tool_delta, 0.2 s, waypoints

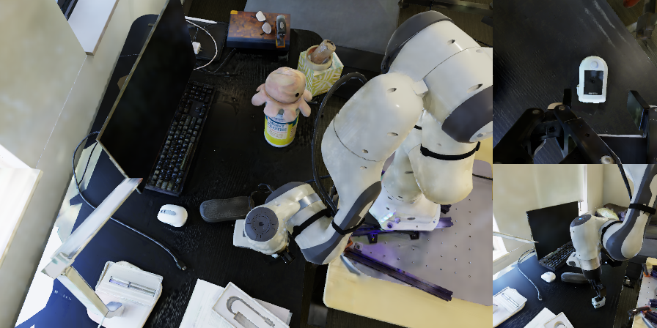R 73 1073 268, 16 98 13, 63 0 -78, 60. Camera 1161, -1 90 44, 100 1 0

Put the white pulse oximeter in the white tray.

R499500514500500500501
